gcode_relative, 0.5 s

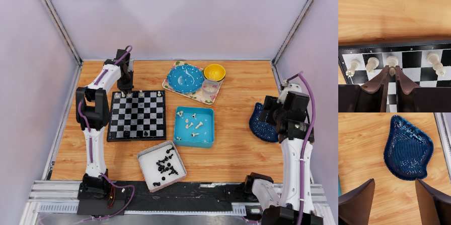R 254 -369 221, 73 -18 -65, -24 -97 0, 60. L 490 246 55, 36 0 -93, -2 -100 0, 9. Camera -169 11 958, 51 2 -86, 2 -100 -2

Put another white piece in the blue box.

T2 G91 G1 X-18.3 Y-12.4 Z51.6 A-0.4 B0.1 C-3.8 S0.0
